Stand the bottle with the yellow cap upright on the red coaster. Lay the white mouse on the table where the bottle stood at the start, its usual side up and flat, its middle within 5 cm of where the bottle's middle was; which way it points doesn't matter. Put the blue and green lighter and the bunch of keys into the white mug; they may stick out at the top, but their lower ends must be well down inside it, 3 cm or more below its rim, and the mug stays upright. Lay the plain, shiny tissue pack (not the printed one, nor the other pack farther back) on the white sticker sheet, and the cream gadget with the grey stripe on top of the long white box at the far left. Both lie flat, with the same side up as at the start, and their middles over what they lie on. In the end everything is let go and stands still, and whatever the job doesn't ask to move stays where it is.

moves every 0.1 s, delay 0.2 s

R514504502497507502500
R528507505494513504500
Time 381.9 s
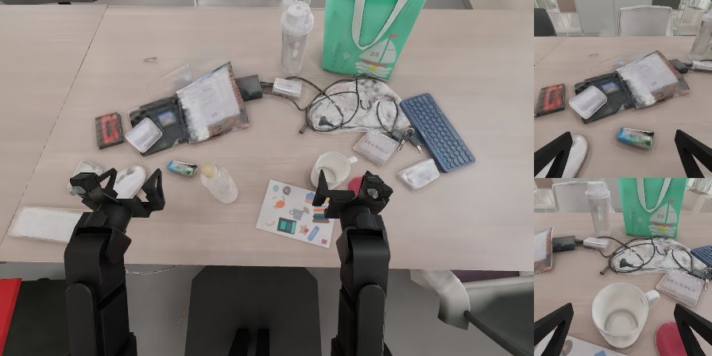C573 R543613292502535594600500497099e551625175 L427611292501535594600499499099e416625176

R533507507493515505500
R532507509493515505500
R531508509493516505500
R531510508493516505500
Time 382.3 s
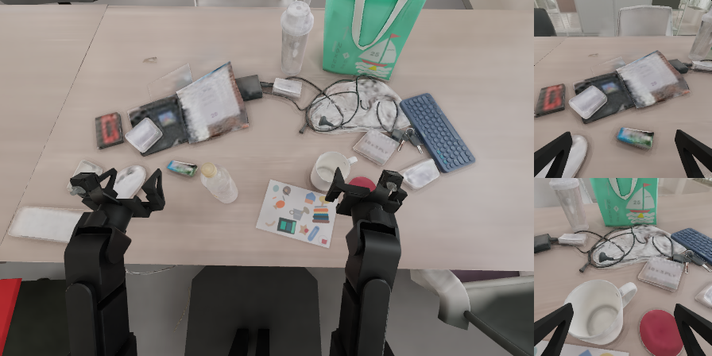C573 R554616293516543589598505480099e549625178 L427611292501535594600499499099e416625176

R528509508493515506496
R530510508492515506500
R529510509493515505494e501497527
R529510508493515505500e503495528
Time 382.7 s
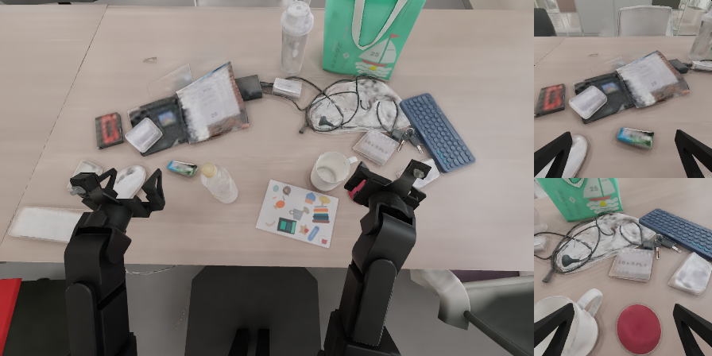C573 R568619294533554578590508457096e546625186 L427611292501535594600499499099e416625176

R529510508491514504494
R535508508492516504500
R535507509493515505495
R537509507492515504500
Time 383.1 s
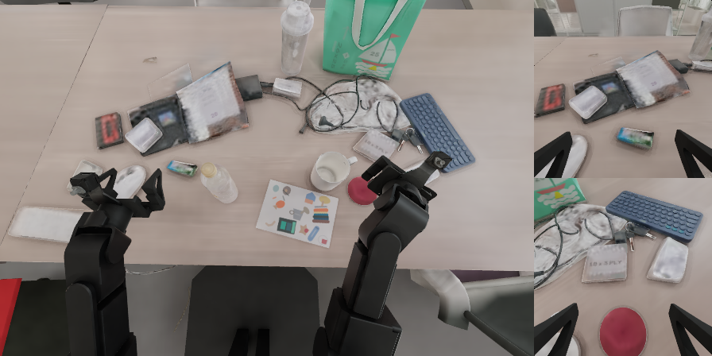C573 R580623296544565562577509437088e546624197 L427611292501535594600499499099e416625176

R540509506491516503500
R539510507491516504500
R524506506495509503500
R524508505495508503500
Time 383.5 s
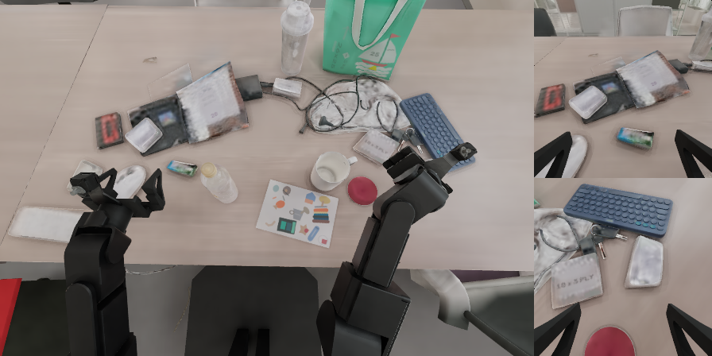C573 R594627298551574544560506420084e548620208 L427611292501535594600499499099e416625176

R528510503493510503500
R529508504493510502500
R521507506497506501500
R513514503498503501500
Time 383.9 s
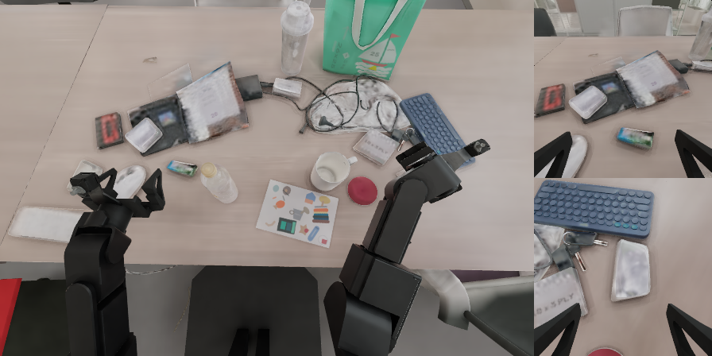C573 R603630299553579532548503412084e551616216 L427611292501535594600499499099e416625176

R510516501497502502500
R510513501498502501500
R510507503
R507505503499501501500
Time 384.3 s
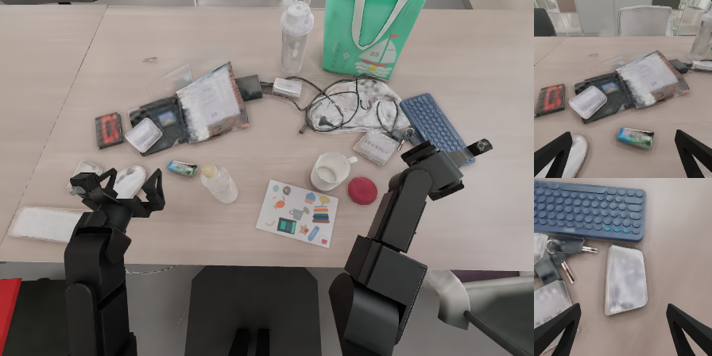C573 R607635300554580527544500410084e553614220 L427611292501535594600499499099e416625176

R507505502
R508504502
R508504502499501501500
R507503502
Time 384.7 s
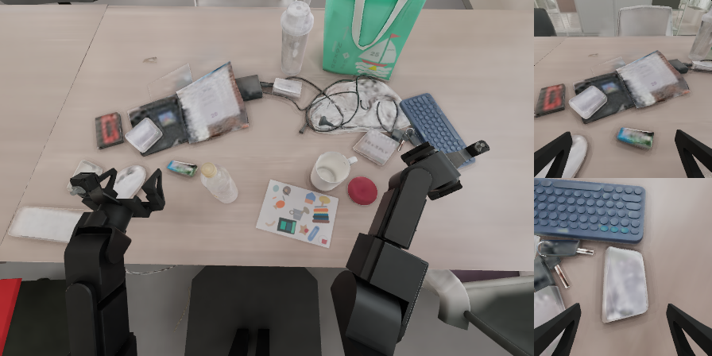C573 R609638301554580526543500410084e554613220 L427611292501535594600499499099e416625176

R505500503
R504499502
R504498502
R504497502
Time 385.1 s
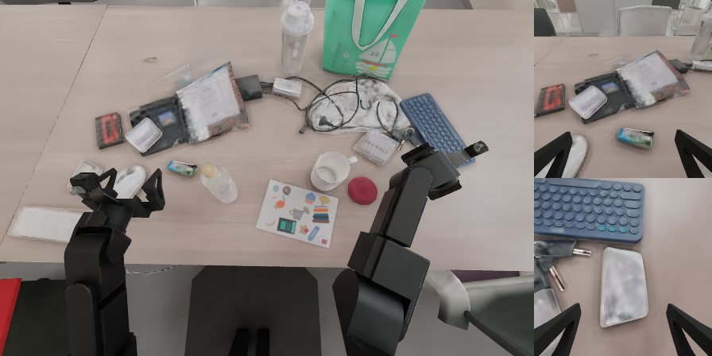C573 R610640301553581524543499410084e554613221 L427611292501535594600499499099e416625176

R504497501
R504497501
R503498501
hold
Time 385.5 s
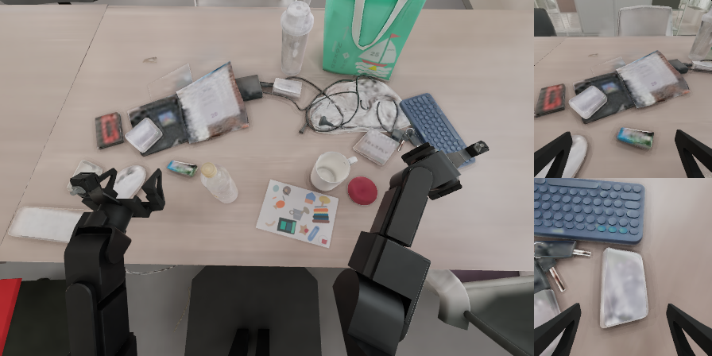C573 R611639301554581524542499409084e554613221 L427611292501535594600499499099e416625176

hold
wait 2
R509511504500497500500
R518522509501494500500
R519530503
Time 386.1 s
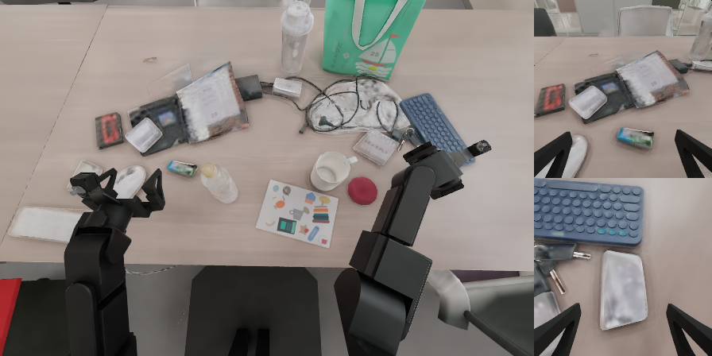C573 R611639302553581526543500410084e555612222 L427611292501535594600499499099e416625176

R512533500
R500523501498500502500
R498516501498500502500
R502511503
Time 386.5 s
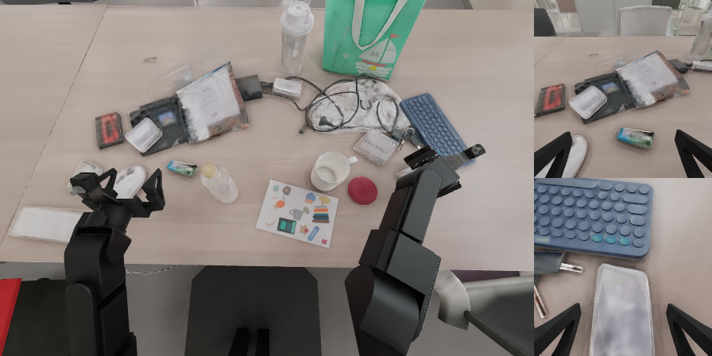C573 R618649304553580528546501411084e559611222 L427611292501535594600499499099e416625176

R501508501499500500495
R501504499499500500495
R500500500499499500490
R500500499500500500490
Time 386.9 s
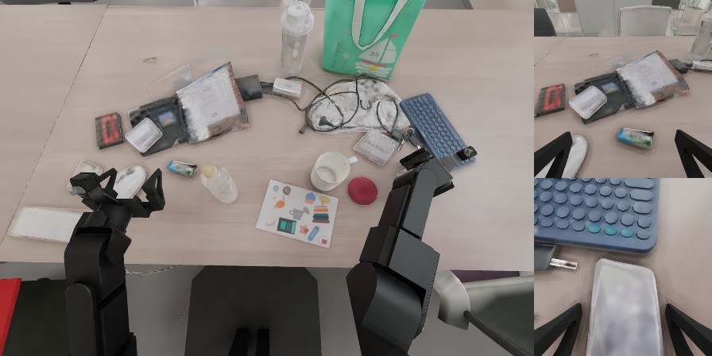C573 R618653305552581527546500411080e560610224 L427611292501535594600499499099e416625176

R501499500500500499490
R500499500500500499490
R500500500500500500490
R500500500500499500490
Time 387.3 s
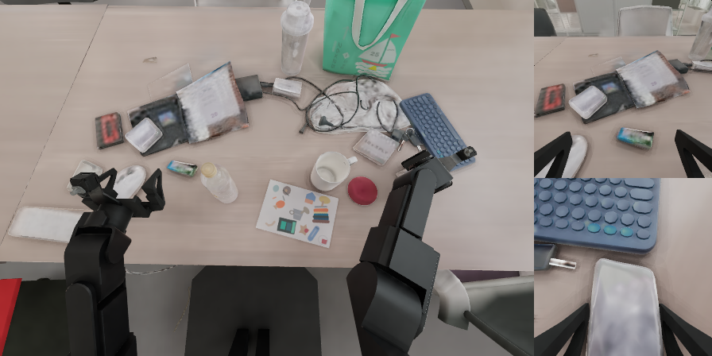C573 R618653304552581527546500411064e560610224 L427611292501535594600499499099e416625176

R500500500500500500490
R501499499500500499495
R500500500500500500495
R500490500500500500495
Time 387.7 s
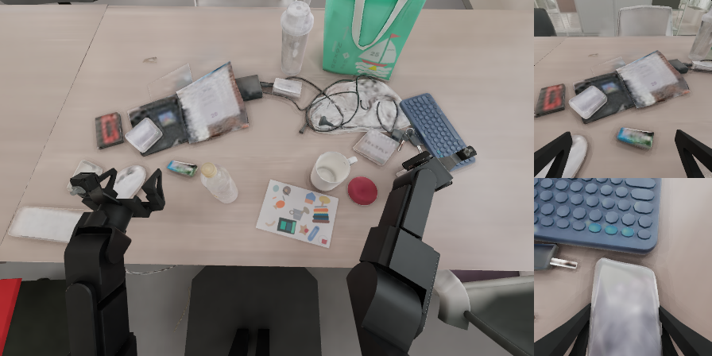C573 R618653305552581528547500412059e560610224 L427611292501535594600499499099e416625176

R500480499500500500505
R502471501
R502468503501499497500
R502481501
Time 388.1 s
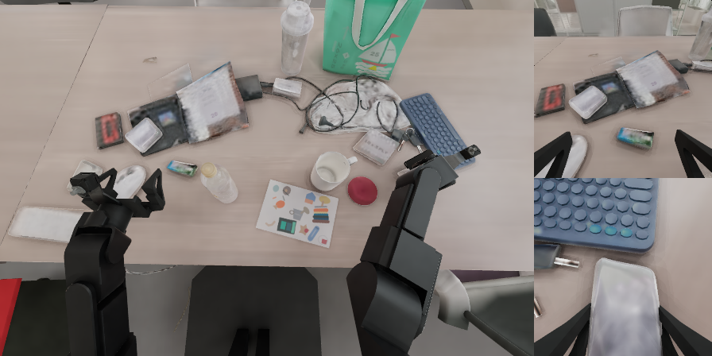C573 R617650304550583527546501411059e560610224 L427611292501535594600499499099e416625176

R504491500
R502498499
R501498499
R501499499
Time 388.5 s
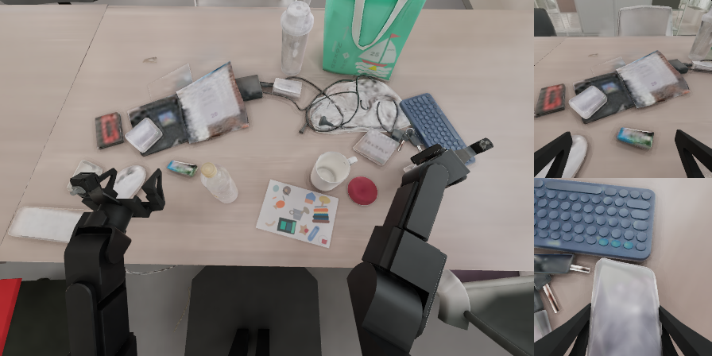C573 R617644305550582528546501411059e560610224 L427611292501535594600499499099e416625176

R502499499
hold
hold
hold
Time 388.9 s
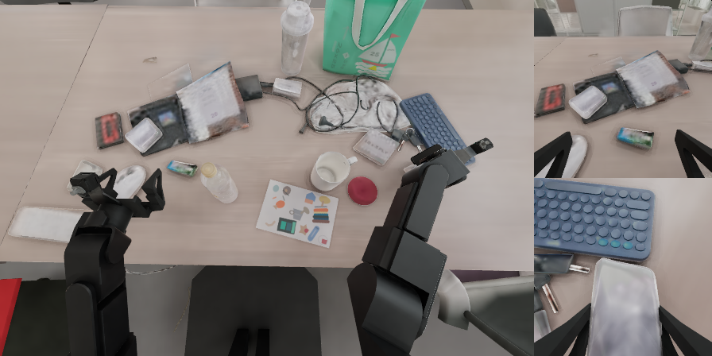C573 R618644305551582528547501412059e560610223 L427611292501535594600499499099e416625176

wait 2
R491488490500497500500
R482475481500493500500
R477480477503491498500
R473490478503490498500
R466501477502490501500
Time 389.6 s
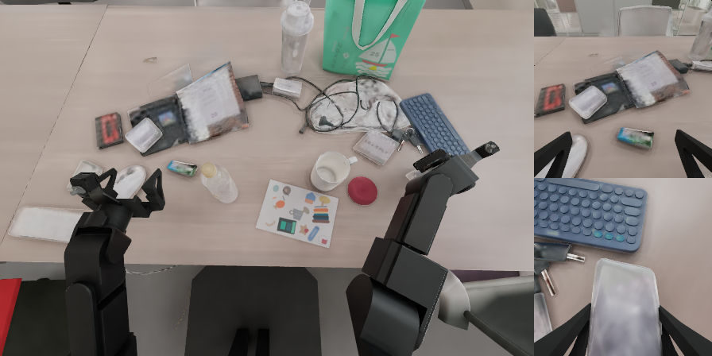C573 R615638299550582529552499414059e560614216 L427611292501535594600499499099e416625176

R462504478502489502500
R462502480502488503500
R464500481502489502500
R462500482502489502500
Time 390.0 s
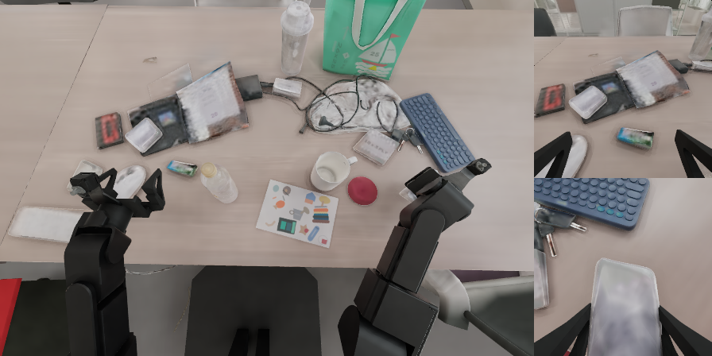C573 R606638288547580536563498423059e557620201 L427611292501535594600499499099e416625176

R458503484501488503500
R458503484501488503500
R458503487501487503500
R457502489501487502500
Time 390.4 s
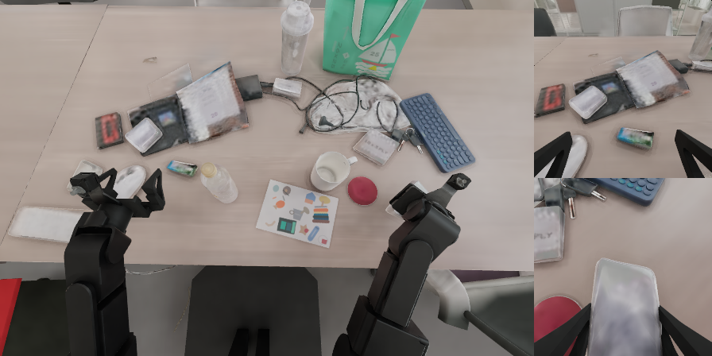C573 R594638280541580543575498434059e554623188 L427611292501535594600499499099e416625176

R456503490501488503500
R455503491501487504500
R456503491501487503500
R456502490501488503500
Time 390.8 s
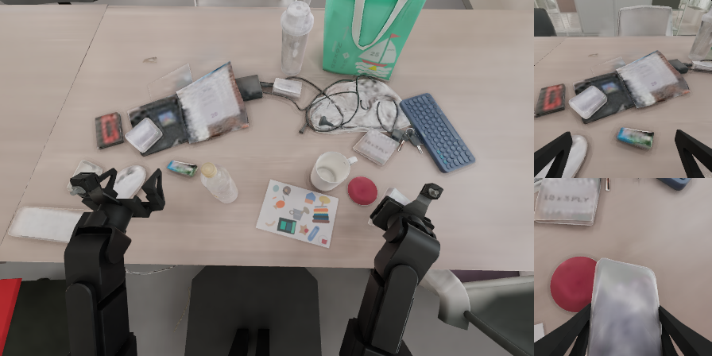C573 R580638275533580550585497448059e552625178 L427611292501535594600499499099e416625176

R454503492501488503500
R454502495501488503500
R455502496500488503500
R456502498500488503500
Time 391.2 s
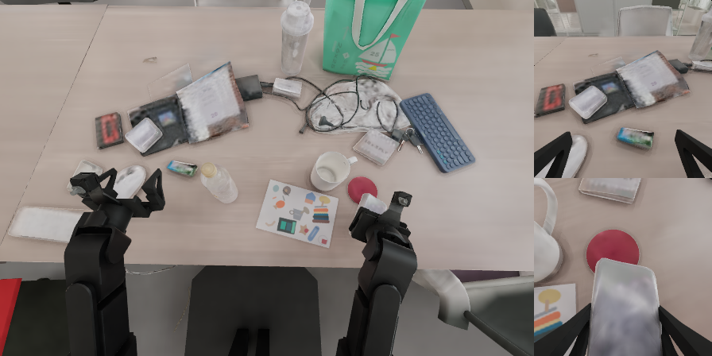C573 R565639271524580554593497464059e549625171 L427611292501535594600499499099e416625176

R455502500500489503500
R455502502500490503500
R455502505501490503500e493501504
R457502507500490502500e495501507
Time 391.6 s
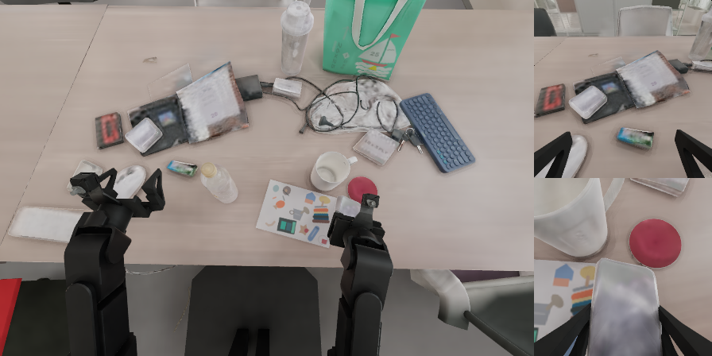C573 R550640271514581557598498479059e547625169 L427611292501535594600499499099e416625176

R458503507499490502500
R461504510500491501500
R459506513500491502500
R460507513499492503500
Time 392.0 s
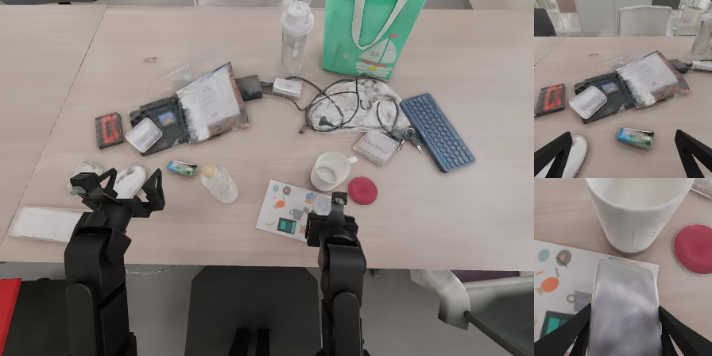C573 R535640272506581559600498493059e545625170 L427611292501535594600499499099e416625176

R472505509499495502500e499501515
R482512506499497502500e504500509
R490517505
R497520503
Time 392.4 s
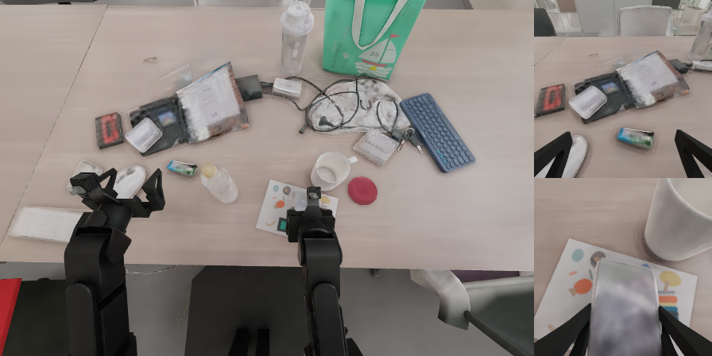C573 R523642276499580560600499502059e543626174 L427611292501535594600499499099e416625176

R495517502
R494515501
R494513501e507499504
R494512501498499501500e508499505
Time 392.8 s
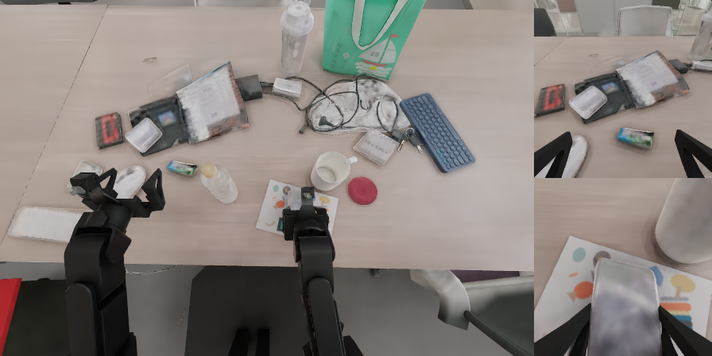C573 R522646277499580560600499503059e544626174 L427611292501535594600499499099e416625176

R496512501499497500500
R498511502
R497511501
R497508501
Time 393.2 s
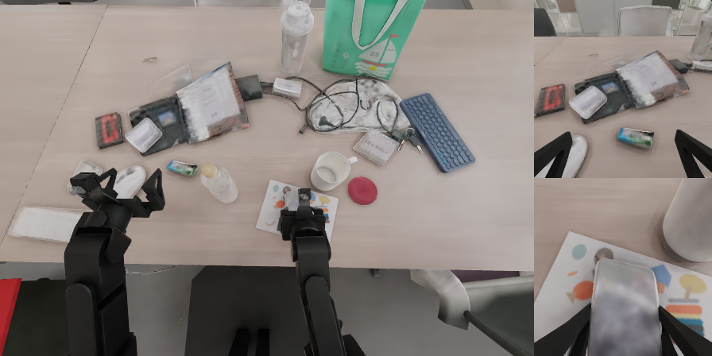C573 R521650277499580560600499504059e546626175 L427611292501535594600499499099e416625176

R497506501
R497504501
R497504501
R497504501
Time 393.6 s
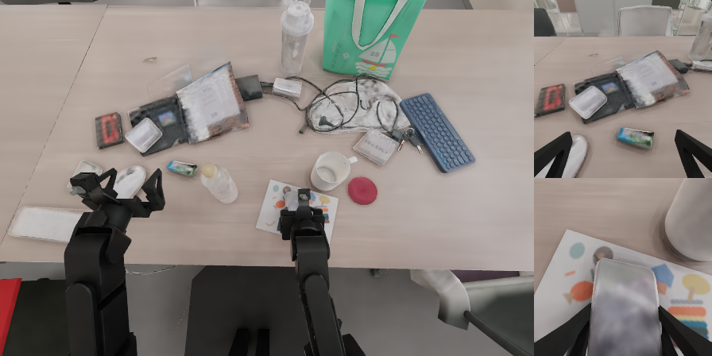C573 R521651277499580560600499504059e546626175 L427611292501535594600499499099e416625176

R497504500
R498502501
R498501501
hold
R498499501
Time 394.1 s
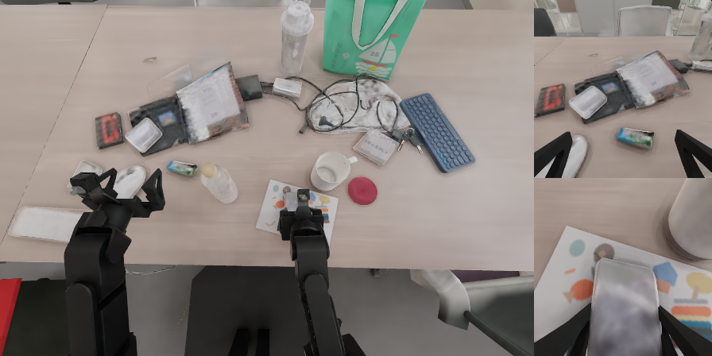C573 R521652277498581559600500504059e546626175 L427611292501535594600499499099e416625176

R498498502
R498499501
hold
hold
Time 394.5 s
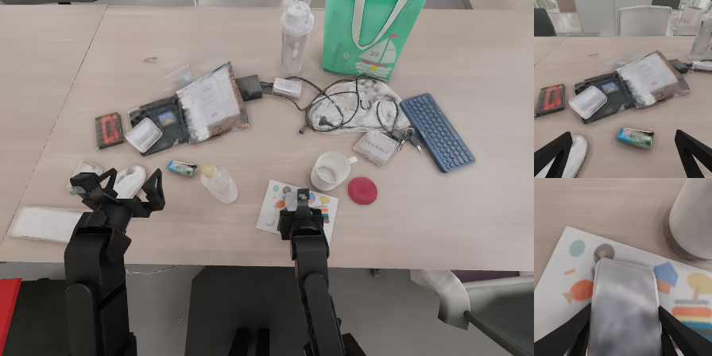C573 R520652277498581559600500504059e546626175 L427611292501535594600499499099e416625176

hold
R500500500500500500524
R500500500500500500524
R500500500500500500515
hold
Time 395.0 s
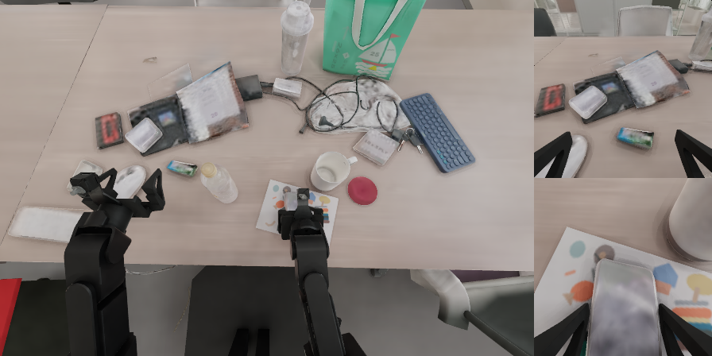C573 R520652277498581559600500504074e546626175 L427611292501535594600499499099e416625176

hold
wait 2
R501477495
R501454489
R511437502504503500500
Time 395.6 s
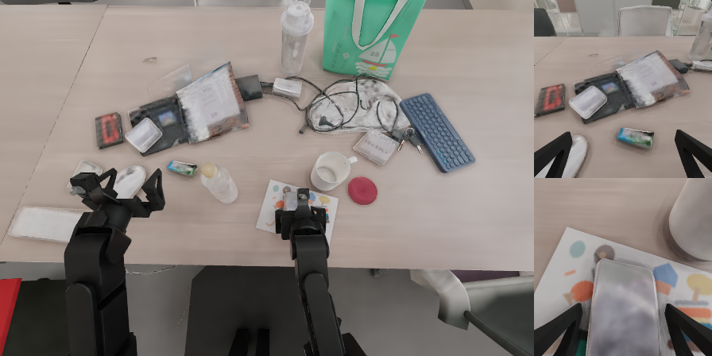C573 R520652276498582557600500504081e546626176 L427611292501535594600499499099e416625176

R522439513505506500500
R536446527505509499500
R546453532504512499500
R545467528503511498500
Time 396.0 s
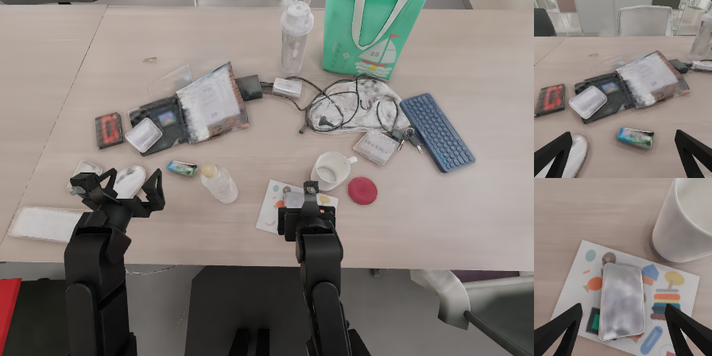C573 R523634277498583555600502501081e546625181 L427611292501535594600499499099e416625176

R538476524502509498500
R534484519500509499500
R525492513500507499500
R526493515500507499495
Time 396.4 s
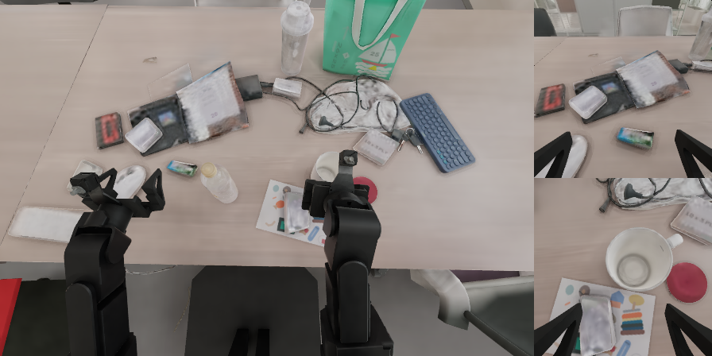C573 R537621287506581558599501489081e550624194 L427611292501535594600499499099e416625176

R532495517499508499495
R540492522500510499492
R530493515500507499495
R527499514499507500490
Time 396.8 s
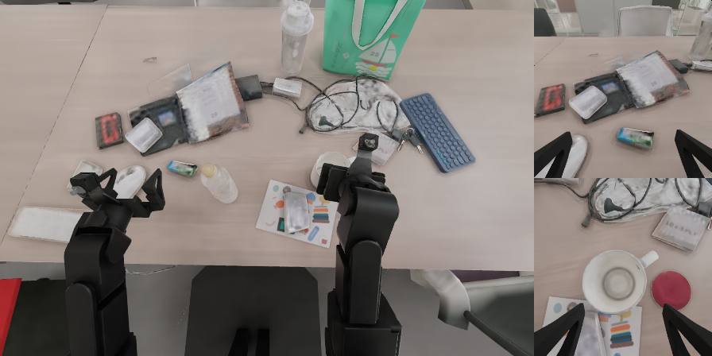C573 R546618294511581557598501480075e552622201 L427611292501535594600499499099e416625176

R531502517499509500490
R539500522499510500493
R529498514499507499500
R529502513499507499490
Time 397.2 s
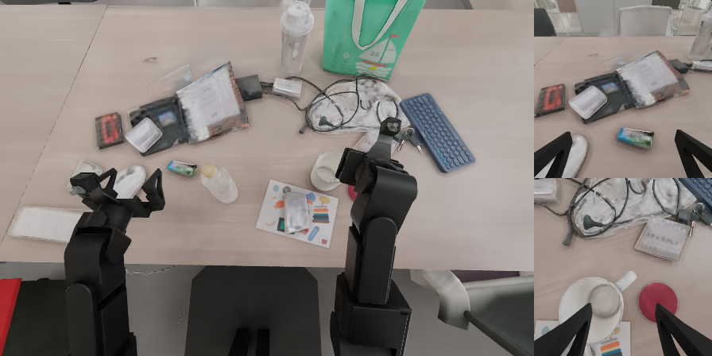C573 R555617301516582555596501471061e554619207 L427611292501535594600499499099e416625176

R532504517499509499495
R540504521498511500500
R530500514499507499500
R529506511499507499491
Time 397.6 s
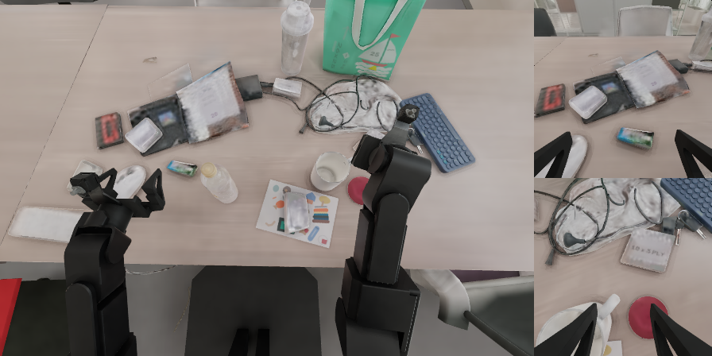C573 R564618308520582553593502462053e556616213 L427611292501535594600499499099e416625176

R532512514499508499495e502494512
R538515517498510500495e503490516
R527507512499507500500
R524512510498506500500
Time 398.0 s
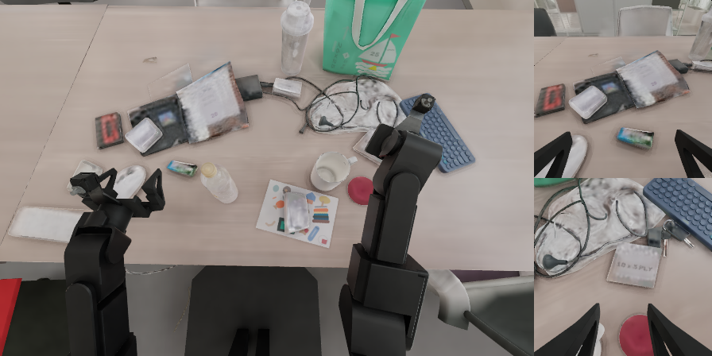C573 R574621315525582551589501454046e558613218 L427611292501535594600499499099e416625176

R531518512498508499500
R536522515497508500500
R526514509498506500500
R525516507498506500500
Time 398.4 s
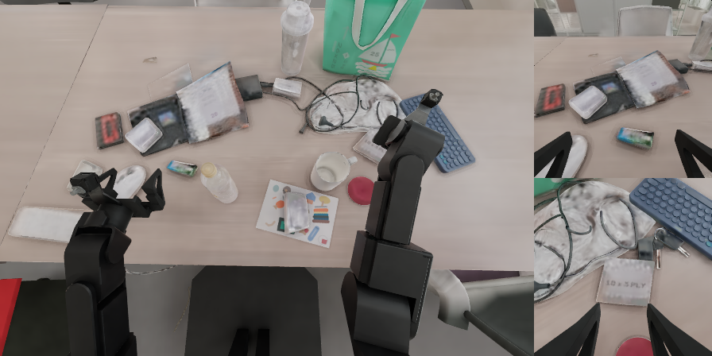C573 R582626322529582549585501448045e559610224 L427611292501535594600499499099e416625176

R526521511499506500500
R529524512498507501500
R525517506498506501500
R518519502497504501500
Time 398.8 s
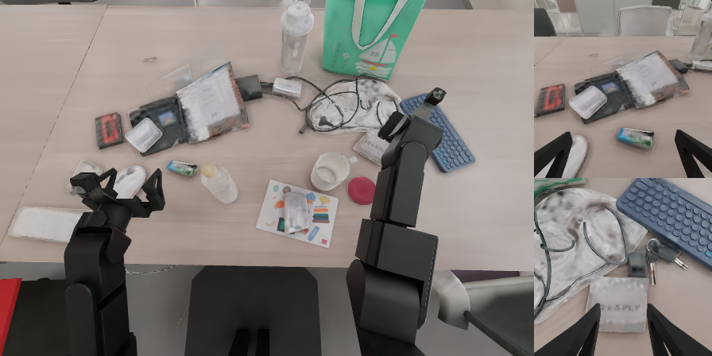C573 R590632327533582547582500442045e560606229 L427611292501535594600499499099e416625176

R515519502499503501500
R514518502498502501500
R514513500
R513510500499503501500
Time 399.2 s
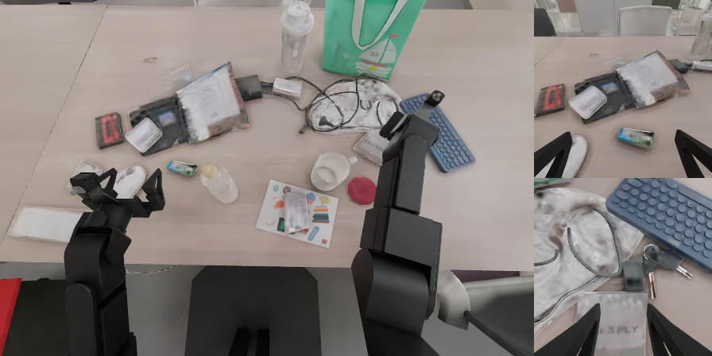C573 R594639330534583545580500440045e562602233 L427611292501535594600499499099e416625176

R511508500
R510507500
R511506500
R511506499
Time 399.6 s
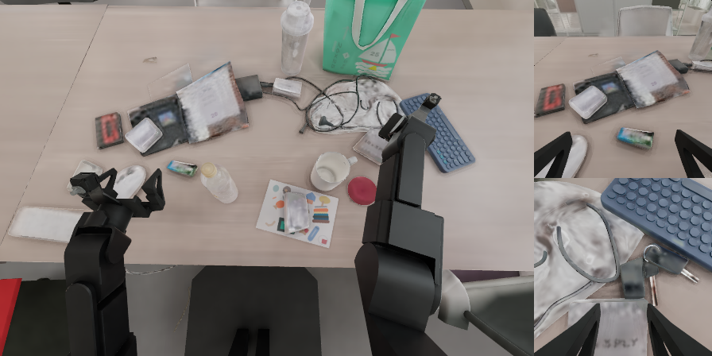C573 R596643332534583544579500439045e562600235 L427611292501535594600499499099e416625176

R511506499
R510503498
R509501498
R509499498
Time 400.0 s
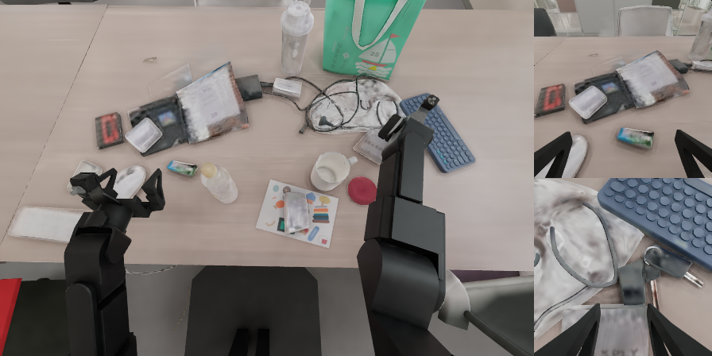C573 R597646333534583544579500439045e563599237 L427611292501535594600499499099e416625176

R508498498
R508498498
R508498498
R507498499
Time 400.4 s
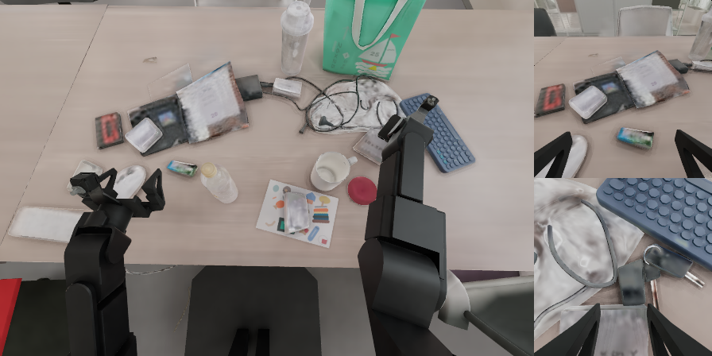C573 R597646332534584543579500439045e563598237 L427611292501535594600499499099e416625176

R503498500
hold
hold
hold
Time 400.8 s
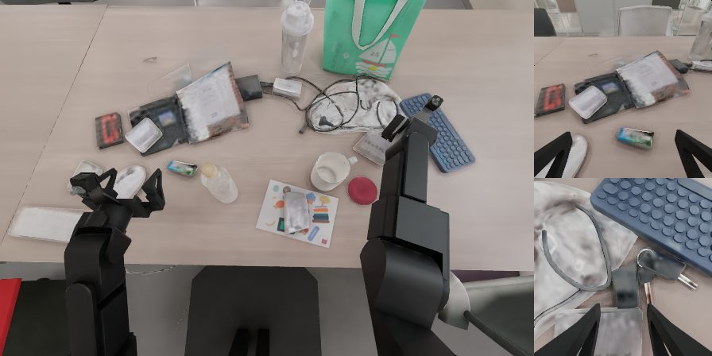C573 R599645332535583543578500438045e564598237 L427611292501535594600499499099e416625176

R503508501500501499500
R505514503
R504518501499501501500
R505515499
R503513499
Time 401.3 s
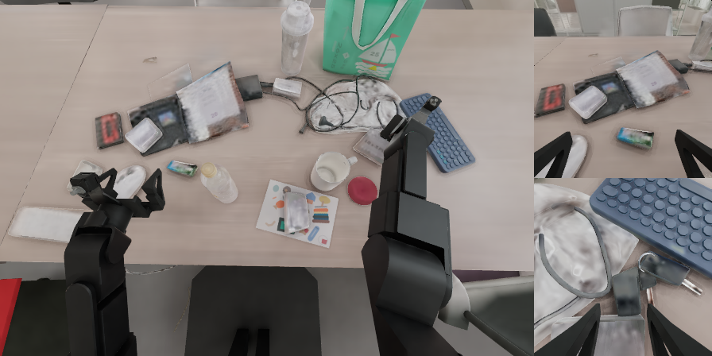C573 R600648334536582544578500437045e564596239 L427611292501535594600499499099e416625176

R502511500
R501509501
R502509500
R502509500499501501500
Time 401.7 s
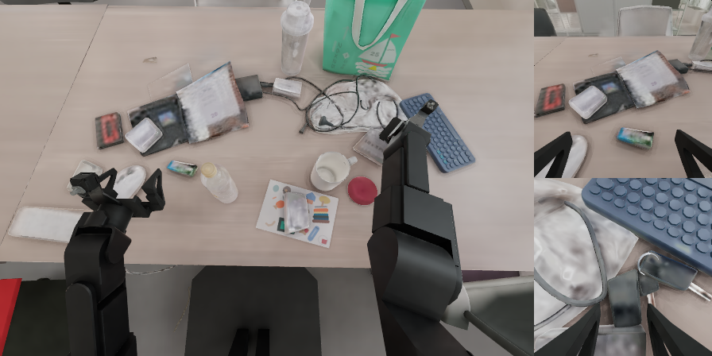C573 R602652334536582544577500437045e566593241 L427611292501535594600499499099e416625176

R502508499
R500507497498500501491
R500506496498500500491
R501504497499500500482
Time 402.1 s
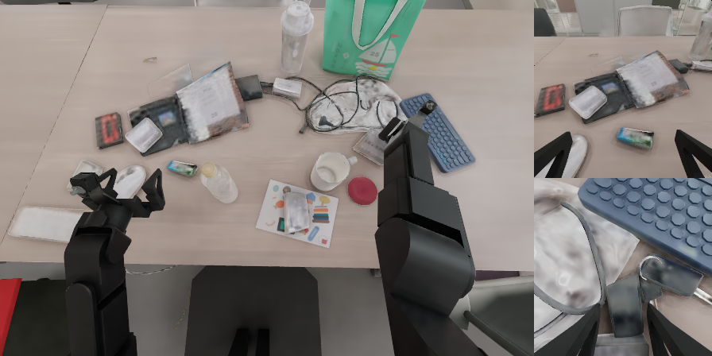C573 R602654336536582544577500436043e567589244 L427611292501535594600499499099e416625176

R500503498499500500482
R501502498499500500482
R500502498499500500491
R501502498500500500491
